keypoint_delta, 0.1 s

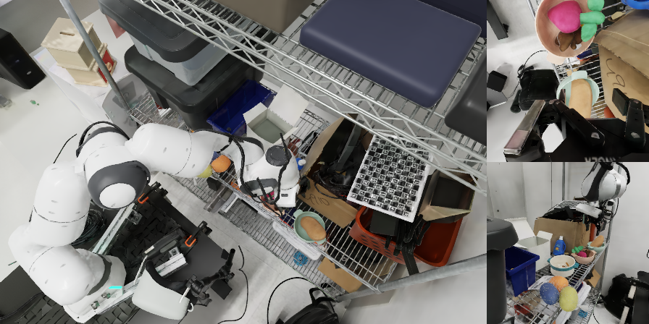R 163 1090 383, 25 97 -5, 78 -17 60, 73. Camera 1251, -2 89 45, 100 2 0

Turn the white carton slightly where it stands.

R461476554491496497476509503
